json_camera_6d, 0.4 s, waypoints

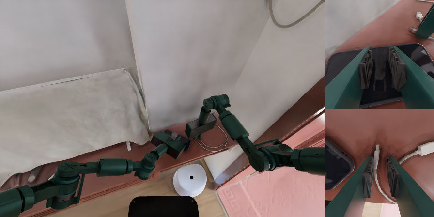R 197 165 896, 1 62 79, 92 -32 24, 19. L 79 162 877, 43 -13 89, 83 45 -34, 23. Base. Camera 832, -1 -61 -79
{"right": {"position": [0.197, 0.165, 0.896], "rotation": [-0.401, -0.718, 0.569, 0.916, -0.323, 0.238], "gripper": 0.019}, "left": {"position": [0.079, 0.162, 0.877], "rotation": [0.360, -0.883, -0.302, 0.826, 0.452, -0.337], "gripper": 0.023}, "base": [0.000, 0.000, 0.000]}

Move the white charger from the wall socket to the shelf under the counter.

{"right": {"position": [0.198, 0.159, 0.890], "rotation": [-0.416, -0.712, 0.567, 0.909, -0.334, 0.248], "gripper": 0.022}, "left": {"position": [0.074, 0.163, 0.876], "rotation": [0.357, -0.888, -0.289, 0.831, 0.443, -0.335], "gripper": 0.022}, "base": [0.000, 0.000, 0.000]}
